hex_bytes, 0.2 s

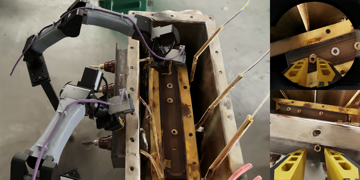R -51 862 405, 58 81 9, 16 0 -99, 39. L 138 961 674, 44 89 -12, -27 0 -96, 17. Camera 1702, 0 86 51, 100 0 0

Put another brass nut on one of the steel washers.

7E881D81F80080080092D7FC8027FF800800800FFF
